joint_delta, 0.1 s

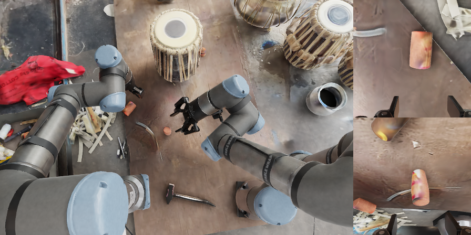R joints -45 -97 -141 -11 127 123, 284 23 114, -22 63 -74, -94 -34 0, 64. L joints -82 -90 -129 -50 86 -142, 424 210 78, 3 -5 -100, 51 86 -3, 65. Camera 74 0 989, 26 2 -97, 3 -100 -1

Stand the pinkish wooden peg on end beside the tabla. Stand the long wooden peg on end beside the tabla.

R506496498507497506499 L503520462539508531501
